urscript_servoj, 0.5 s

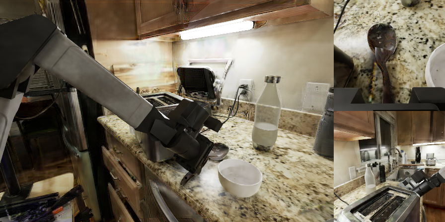R joints -15 116 72 0 -17 -6, 487 -79 16, 73 11 -67, 3 -99 -13, 22. Camera 171 -364 341, 58 76 -30, 79 -61 -3
servoj([-0.2543, 2.0288, 1.2536, -0.0073, -0.2987, -0.1030])
rq_move(180)

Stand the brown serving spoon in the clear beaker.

servoj([-0.2589, 2.0131, 1.2326, 0.0036, -0.2743, -0.0947])
rq_move(130)
